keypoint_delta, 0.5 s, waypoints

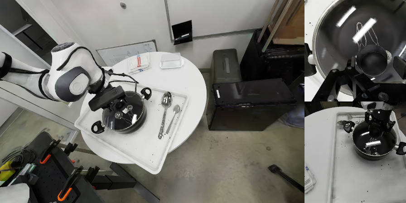R -302 457 325, 0 100 0, -89 0 -45, 70. Camera 604, -22 80 56, 97 26 0

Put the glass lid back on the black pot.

R500407499496500498504500502
